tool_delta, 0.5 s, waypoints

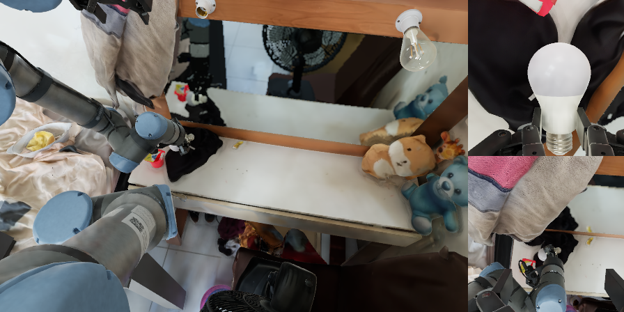R -228 302 559, 7 89 45, 99 -3 -10, 87. L -191 809 642, 13 85 51, -33 -45 83, 35. Camera 913, -1 82 57, 100 1 0

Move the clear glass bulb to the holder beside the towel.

L480496483515474429465
